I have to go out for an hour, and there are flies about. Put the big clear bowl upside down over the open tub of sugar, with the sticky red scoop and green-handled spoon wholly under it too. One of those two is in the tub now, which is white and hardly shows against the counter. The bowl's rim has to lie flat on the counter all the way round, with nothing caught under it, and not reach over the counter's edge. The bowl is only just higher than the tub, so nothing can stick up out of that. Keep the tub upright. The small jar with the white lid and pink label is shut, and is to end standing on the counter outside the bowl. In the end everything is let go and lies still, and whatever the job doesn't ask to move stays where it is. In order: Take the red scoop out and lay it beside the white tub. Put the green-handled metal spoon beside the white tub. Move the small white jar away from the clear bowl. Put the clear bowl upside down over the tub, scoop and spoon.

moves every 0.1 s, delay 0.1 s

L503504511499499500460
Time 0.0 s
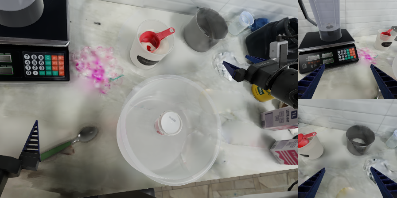C565 R618628333470560574593501537104e659598222 L467623274517524596599498483103e460566153

L505508521499498500460
L511507528499499500460
L513509529498499500474
L517506530498501500487
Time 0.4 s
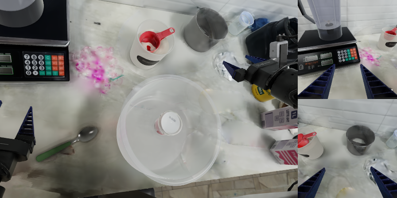C565 R618628333470560574593501537104e659598222 L469628284514528595599498486048e458576158

L519506529497502500500
L522505528497503500500
L524504526497503500500
L526503525497504501500
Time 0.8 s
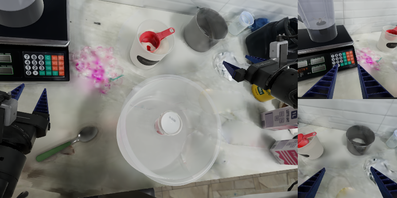C565 R618628333470560574593501537104e659598222 L476630294516532593599498484045e454585166

L527502524497506501500
L528501523497507502500
L528502522496507502500
L529501520497508502500
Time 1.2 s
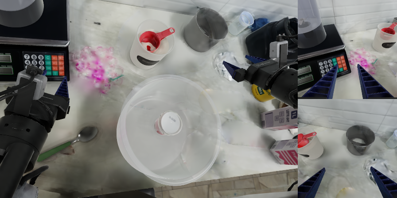C565 R618628333470560574593501537104e659598222 L487632304522538590597499476045e449593180

L529500520497509503500
L529500520497509503500
L529498520498510503500
L529499519498511503500
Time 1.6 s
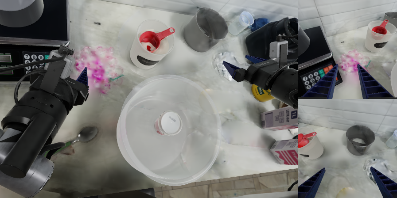C565 R618628333470560574593501537104e659598222 L498632312532543585593501464045e443595196

L528498520499511504500
L527498521499511503500
L527497521499511502500
L526496521500511502500
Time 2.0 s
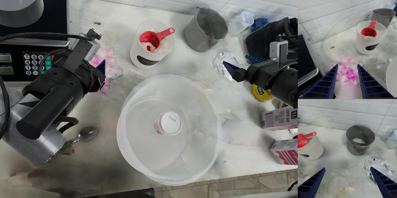C565 R618628333470560574593501537104e659598222 L511631321545547576585504448045e440593217

L527496521500511502500
L526497521499510501500
L527497521499510500500
L527498520499510500500
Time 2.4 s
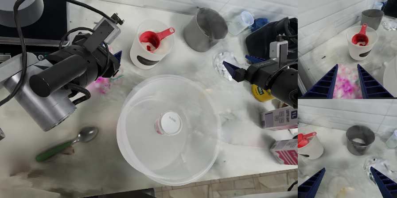C565 R618628333470560574593501537104e659598222 L523630330556548568576504435045e442589233

L528498519499509499500
L529499518498509499500
L529501516497509500500
L529503516497508501500
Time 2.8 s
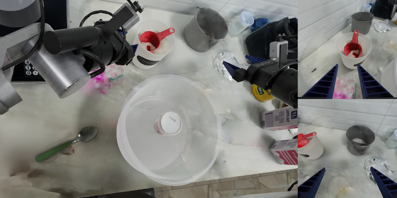C565 R618628333470560574593501537104e659598222 L534629336564549559567501426045e446586246

L528504514497508501500
L517503508498505500500
L513504507497503501500
L515506506497504502500
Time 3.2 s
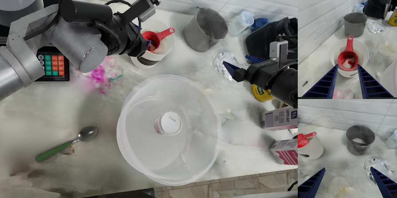C565 R618628333470560574593501537104e659598222 L544631341569552550559498420045e454584256

L516503506498504502500
L511504505498503502500
L507503503499502501500
L505503503499502501500
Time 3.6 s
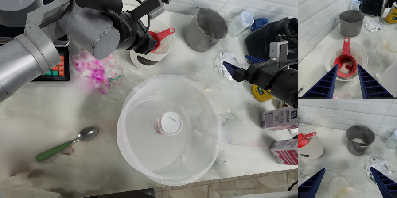C565 R618628333470560574593501537104e659598222 L549632343571554545556497417045e459584261

L505503503498502502500
L506502503
L505502502499502501500
L505503502
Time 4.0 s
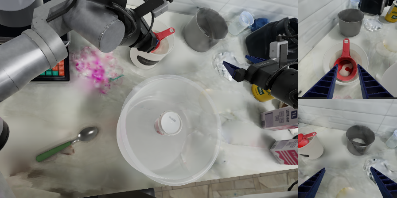C565 R618628333470560574593501537104e659598222 L551633344571556543553497416045e462583263

L504501503499501501500
L505501502499501502500
L503501502
hold
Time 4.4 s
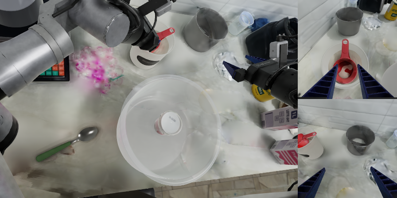C565 R618628333470560574593501537104e659598222 L553633345570558541552497415045e465583265

hold
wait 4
L507506507
L513513514501500502500
L516516515
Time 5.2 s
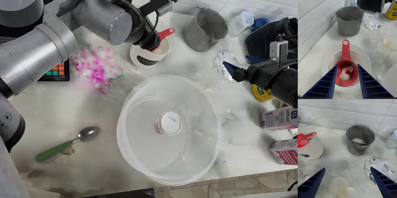C565 R618628333470560574593501537104e659598222 L556636348570559540552498414045e469584267

L516516515
L515514513
L514512511
L509507508
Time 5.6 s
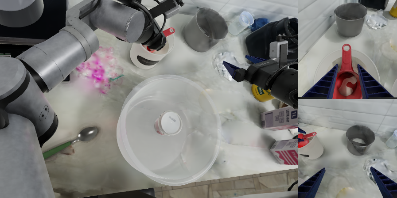C565 R618628333470560574593501537104e659598222 L562643353569560541551499414045e479586270

L505504505
L502501504501499500460
L501499502500500500460
L500499500500500500470
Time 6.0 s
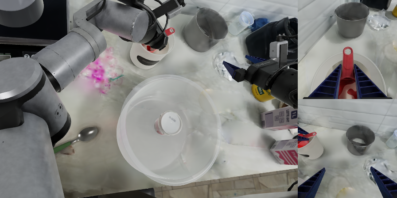C565 R618628333470560574593501537104e659598222 L564644354569560541552499414027e483587270

L500499501500500499474
L500500500500500499474
L499500500500499500474
L500486500
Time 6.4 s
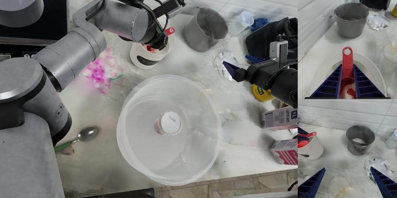C565 R618628333470560574593501537104e659598222 L564644354569560541552499415027e483586271

L500472500
L501464501
L501465501
L501479501
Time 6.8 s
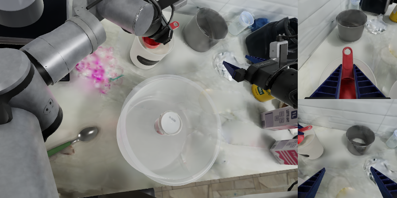C565 R618628333470560574593501537104e659598222 L563634354569560541552499415027e479583272

L501492501
L500500499
hold
hold
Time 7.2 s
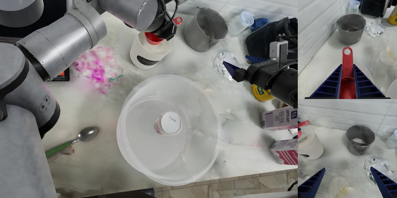C565 R618628333470560574593501537104e659598222 L564630354569559541552499415027e478581272

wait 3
L492490499499498501490
L484480498499496502490
L476482497500493504490
L472491495499492505490
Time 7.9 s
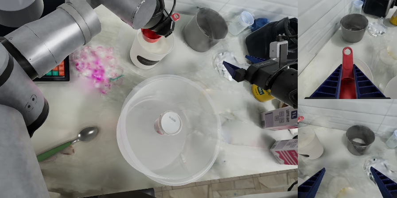C565 R618628333470560574593501537104e659598222 L557625354564562546559499419027e472578271

L470499494499492505490
L470502495499491505490
L471507495498490504490
L471510496499489503490
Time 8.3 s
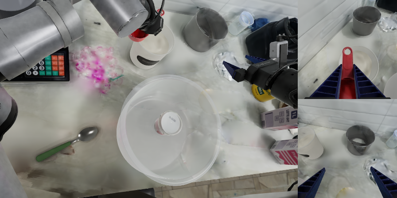C565 R618628333470560574593501537104e659598222 L544625352552567553570502428027e464576268

L472516496499488503490
L475519496498488502490
L480524496498487502490
L481527497498486501490
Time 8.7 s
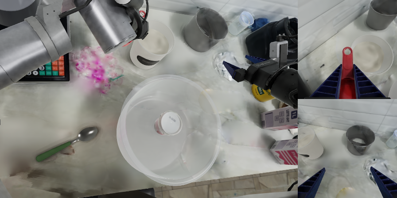C565 R618628333470560574593501537104e659598222 L532633351538570561583504444027e460579264

L489530496498487500490
L490532497498487500490
L495533497497488500490
L495534499497487500490
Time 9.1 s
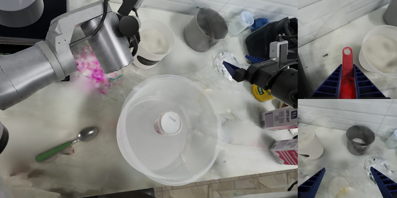C565 R618628333470560574593501537104e659598222 L528643351527571565591502459027e462586262

L498534500497487500490
L499534498497488500490
L500521499498493500490
L501517499499495500490
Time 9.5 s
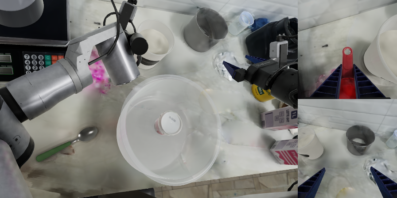C565 R618628333470560574593501537104e659598222 L527657350516574566597501476027e470594261

L501517501499493500490
L502519498498494499490
L500514499499495500490
L500512500
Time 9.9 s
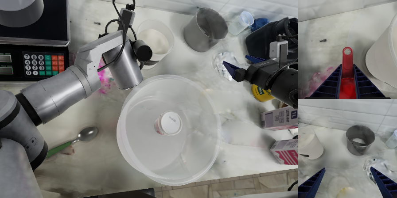C565 R618628333470560574593501537104e659598222 L527663351510574566599501485027e475598260

L502509500
L499508499
L500507499
L501507499
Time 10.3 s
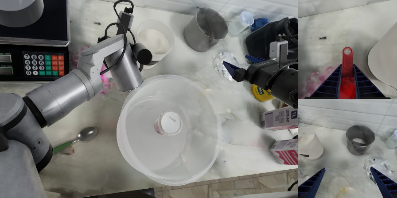C565 R618628333470560574593501537104e659598222 L527666351509574566599501485027e476599260

L501507500
L501507500
L501505500
L500502499500501500516
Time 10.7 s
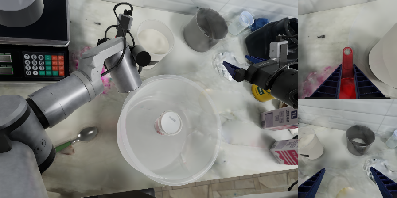C565 R618628333470560574593501537104e659598222 L527668351509574566599501485027e477600259

L500502499500501500516
L500502499499500500513
hold
hold
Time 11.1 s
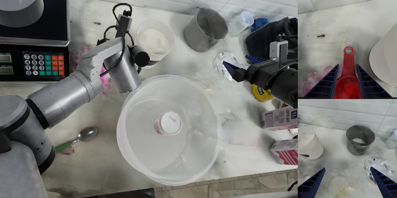C565 R618628333470560574593501537104e659598222 L527669350510575566599500485041e476600259

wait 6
L499487495
L498475491
L497479490498494495500
L495490489494487490500
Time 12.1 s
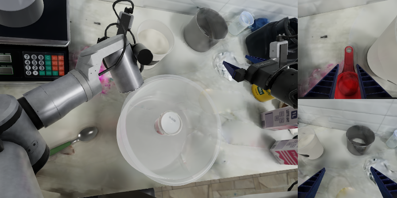C565 R618628333470560574593501537104e659598222 L526662348509575565599498489041e474599258

L490493486493485490505
L486491485493486490505
L485491481493486490500
L483490479494485490500
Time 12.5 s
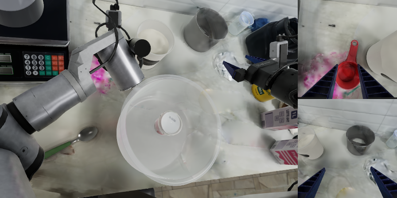C565 R618628333470560574593501537104e659598222 L521659341507581558598483512046e470600255

L485490477493486490500
L483491476493486490500
L483491476494486490500
L483492474493485490500
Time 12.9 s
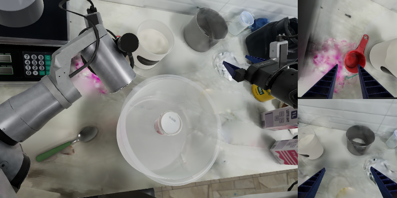C565 R618628333470560574593501537104e659598222 L515655331508585552589471534046e464602249

L483492474493485490500
L483493474493486490500
L482495473493486490500
L483495474493485490500
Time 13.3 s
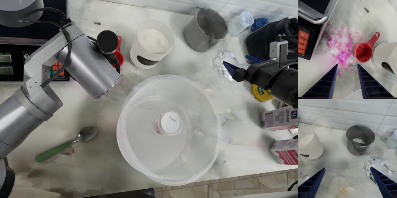C565 R618628333470560574593501537104e659598222 L509653321511589545576464553046e459603242

L483497473493485490500
L483497472494486490500
L483499471493486491500
L484499471493485491500
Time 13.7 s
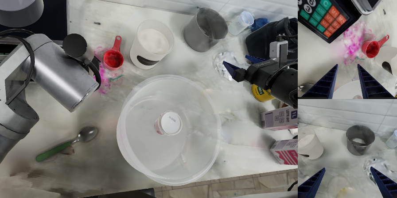C565 R618628333470560574593501537104e659598222 L502652308516591538554460574046e454605230

L484500471493485490500
L484501470493485490500e485496468
L483503470493485491500e486494467
L484503470493486491500
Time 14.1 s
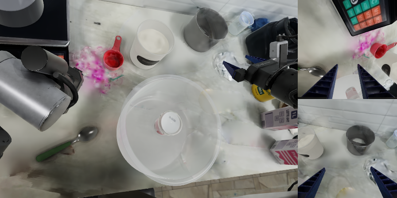C565 R618628333470560574593501537104e659598222 L496652295522592532531462587046e450604217

L484504469493485490500
L484505469493485490500
L484506468492485491500
L485506469492485491500
